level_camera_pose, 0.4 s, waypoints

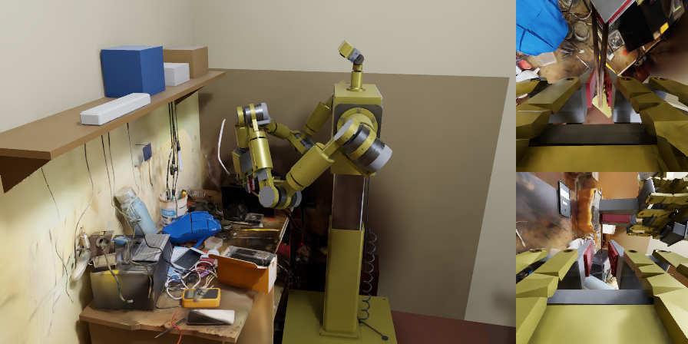R -75 665 1740, -13 41 -90, -6 -91 -40, 21. L -33 676 1677, 8 92 38, 74 -31 60, 13. Camera 928, 0 34 94, 100 0 0
R481666685487541410494409460021 L492669669508592538574469560013

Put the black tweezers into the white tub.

R481667683487541410495409460020 L492669669508592538574469560009
